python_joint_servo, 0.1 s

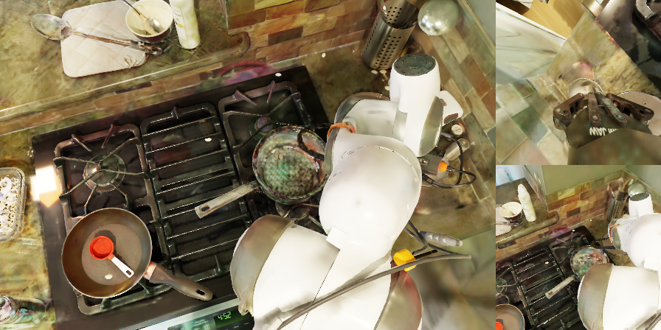R joints -31 24 -17 -106 -19 127 9, 388 -510 109, -25 -26 -93, 64 68 -36, 0. Camera 145 -30 1041, 35 -10 -93, -27 -96 0
arm.servo_j([-0.538, 0.417, -0.293, -1.845, -0.325, 2.222, 0.150])
arm.gripper.move(0.000)

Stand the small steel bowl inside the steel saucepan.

arm.servo_j([-0.540, 0.411, -0.285, -1.864, -0.330, 2.254, 0.111])
arm.gripper.move(0.034)
